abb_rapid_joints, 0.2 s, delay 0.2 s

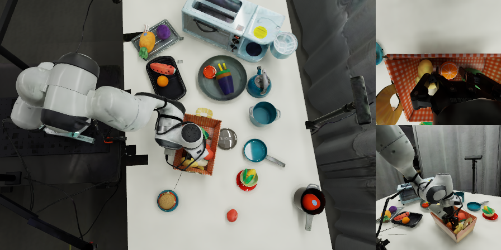R joints -24 30 7 -123 -7 154 3, 543 -159 34, 0 0 -100, 24 97 0, 67. Camera 518 -342 1285, 1 23 -97, 100 -4 0
MoveAbsJ [-23.9,30.1,7.0,-123.3,-6.9,154.1,2.7], vmax, fine, tool0;
g_MoveTo 66.7;

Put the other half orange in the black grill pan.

MoveAbsJ [-23.9,30.1,7.0,-123.2,-6.9,153.9,2.8], vmax, fine, tool0;
g_MoveTo 26.1;
